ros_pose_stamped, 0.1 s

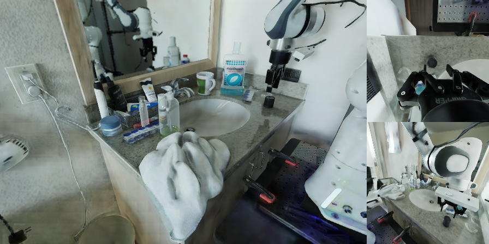R 325 -316 91, 0 -1 -100, 2 100 -1, 66. Camera 68 531 380, 60 -63 -50, -73 -69 -1
pose: {position: {x: 0.3248, y: -0.3162, z: 0.0906}, orientation: {x: -0.009, y: -1.000, z: 0.004, w: 0.000}}
gripper: {position: 0.0659}

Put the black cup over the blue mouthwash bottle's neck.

pose: {position: {x: 0.3264, y: -0.3238, z: 0.0772}, orientation: {x: -0.009, y: -1.000, z: 0.004, w: 0.001}}
gripper: {position: 0.0662}
